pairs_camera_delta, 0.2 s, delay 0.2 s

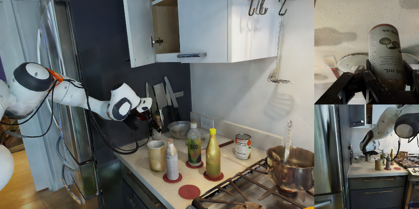R 1 136 1150, 56 65 52, -46 -28 84, 49. Camera 565, -9 -97 -25

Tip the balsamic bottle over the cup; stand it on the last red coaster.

position x=-49 y=-10 z=-76 rotation rx=+0.7 ry=-6.5 rz=+17.8 grip=-41
